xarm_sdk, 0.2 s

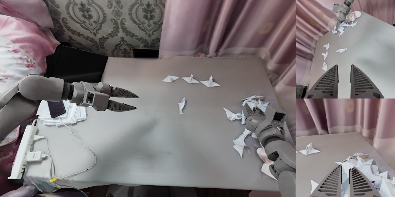R 565 -463 38, 82 -17 -54, -21 -98 0, 21. L 528 68 146, 18 -76 -62, -84 21 -50, 38. Camera 236 -21 716, 48 5 -88, 3 -100 -4
right.set_servo_cartesian([565.1, -463.5, 38.2, 179.7, -57.1, -11.6])
right.set_gripper_position(150)
left.set_servo_cartesian([527.9, 68.1, 145.6, -141.3, -36.9, -129.9])
left.set_gripper_position(267)

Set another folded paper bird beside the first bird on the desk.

right.set_servo_cartesian([565.2, -463.1, 38.3, 179.7, -57.1, -11.6])
right.set_gripper_position(186)
left.set_servo_cartesian([527.9, 68.1, 145.6, -141.2, -36.9, -129.9])
left.set_gripper_position(265)
